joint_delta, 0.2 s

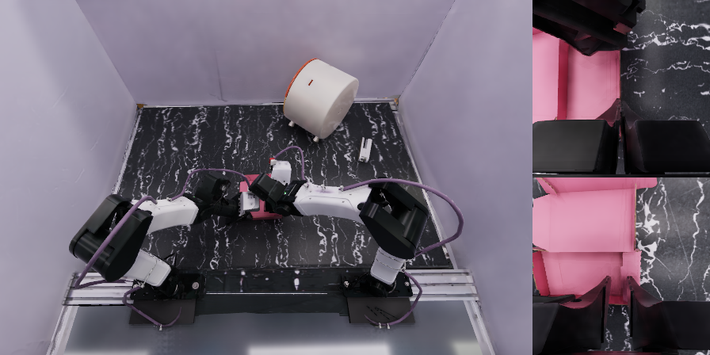R joints 57 103 61 -23 27 51, 258 -10 42, 60 8 -79, 4 -100 -7, 23. L joints -31 87 30 4 42 43, 210 71 28, 6 -81 -58, -100 -4 -4, 1. Camera -127 16 856, 51 0 -86, -1 -100 0

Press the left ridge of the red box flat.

R503499525462511498499 L500500500500500500499
